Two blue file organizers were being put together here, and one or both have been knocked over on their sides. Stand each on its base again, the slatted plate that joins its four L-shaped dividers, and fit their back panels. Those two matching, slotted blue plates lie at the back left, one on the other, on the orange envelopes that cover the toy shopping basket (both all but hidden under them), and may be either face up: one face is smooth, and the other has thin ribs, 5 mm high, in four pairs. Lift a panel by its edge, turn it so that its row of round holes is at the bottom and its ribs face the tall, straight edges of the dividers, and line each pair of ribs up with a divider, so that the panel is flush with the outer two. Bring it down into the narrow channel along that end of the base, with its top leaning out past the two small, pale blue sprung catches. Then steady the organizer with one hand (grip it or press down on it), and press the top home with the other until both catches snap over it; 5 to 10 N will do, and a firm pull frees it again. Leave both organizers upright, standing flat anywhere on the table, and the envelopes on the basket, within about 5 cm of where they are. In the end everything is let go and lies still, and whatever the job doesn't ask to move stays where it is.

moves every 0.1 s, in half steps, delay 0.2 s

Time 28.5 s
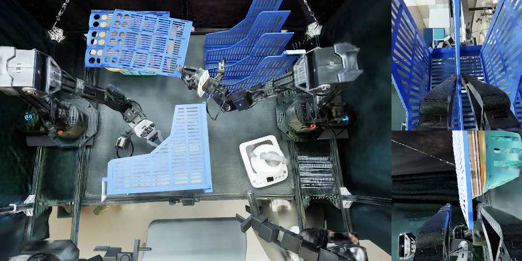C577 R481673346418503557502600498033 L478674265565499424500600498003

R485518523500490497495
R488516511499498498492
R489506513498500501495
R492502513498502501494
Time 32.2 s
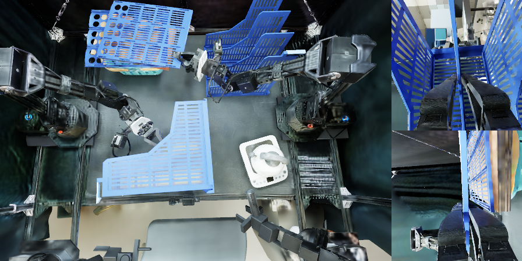C577 R479663351414502550502600500002 L478666265565499424499600498003

R499502496
hold
hold
hold
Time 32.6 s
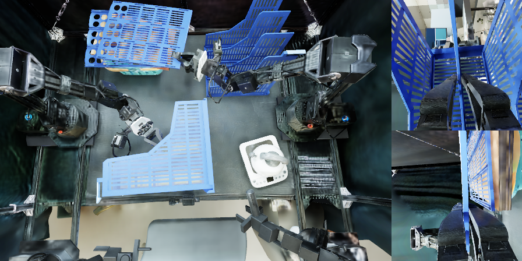C577 R479663351413502550503600500002 L478666265565499424500600498003

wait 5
R500442497500498510498 L504490505502504523498
R500386493500496517498 L509480509503508545498
R500344483502492523498 L509470516504506556498
R501334474502490523498 L508468524505502558498
R503350463503486518498 L505472528503494559498
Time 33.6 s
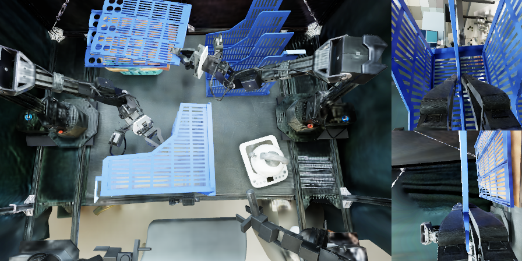C577 R479648349412495548495600500002 L477663264560512421476597496003

R502364454504484512498 L505474531501488559498
R501382450506484508498 L509484536498482558498
R500392446506484505498 L513490538497476557498
R499402437507482503498 L516502543494472556498
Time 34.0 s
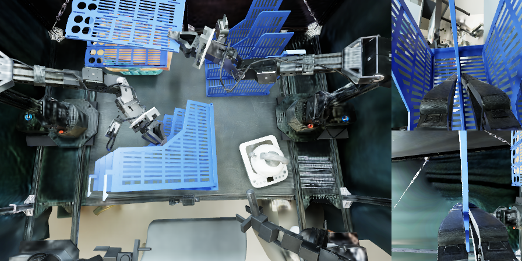C577 R480623342409486540486599502002 L477658267554533422440579492003

R497408431509480499498 L519512543493468555498
R497416421512476496498 L519526543491466556498
R495422415514474492498 L518536542488466555498
R493432399521470488498 L516552540484466556498
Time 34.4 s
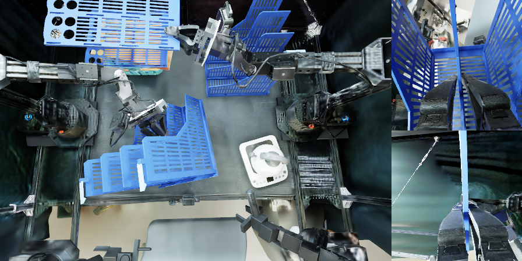C577 R480607330405485528486599506002 L478658273551547428418552476003

R494438386526466481498 L515558538483466554498
R498450364535460477498 L512558533485470548498
R500458347542456472498 L511552529486474542498
R509476338551452471498 L510552525487478534498
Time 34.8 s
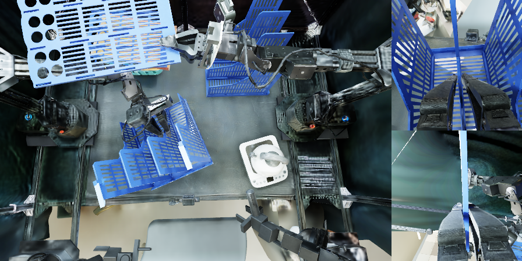C577 R481597311401492506493598520002 L479666277546557432412519456003

R518488337558450471498 L508554521488480531498
R530504343561448471498 L508556519494486519498
R534518349562448473498 L508558511497490510498
R541534362561448476498 L507554510498492504498
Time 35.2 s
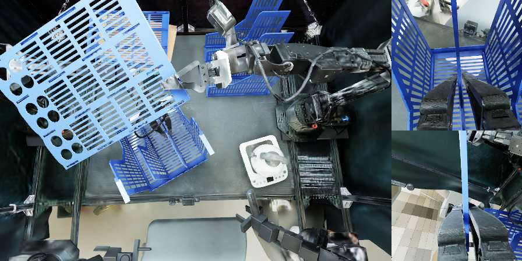C577 R486593283404512476497585552002 L480673280542560432415501448003

R547544370562448477498 L503550508498494504498
R549558386565450478498 L503536508498494504498
R549568398565452478498 L504524509498494504498
R545586418567454476498 L504518509498494504498
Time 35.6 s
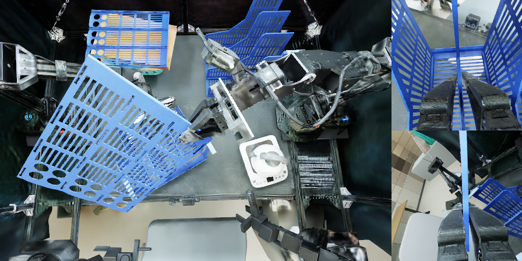C577 R497600260420541456483554582002 L480679280543560432415501447003

R542598432567456474498 L504516509500494503498
R534614455571460471498 L503516508
R531622471571464469498 L503516508
R519614489562474470498 L502512506
